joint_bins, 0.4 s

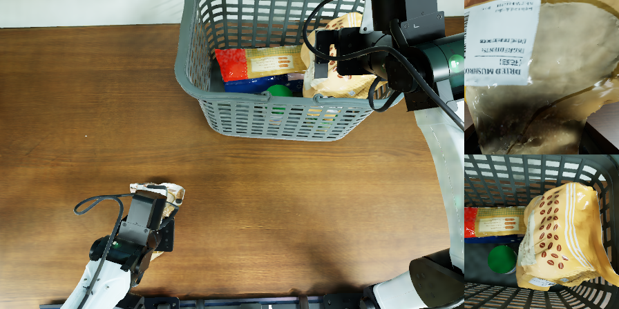R joints 16 96 120 -73 10 11, 404 -170 368, 68 1 -74, 3 -100 1, 119. L joints -18 56 17 -28 -7 -13, 189 211 26, 40 -2 -92, -4 -100 0, 60. Camera 26 36 893, 36 0 -93, -2 -100 -1

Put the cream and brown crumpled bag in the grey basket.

126 142 158 105 113 112 255 127 117 145 100 129 127 95
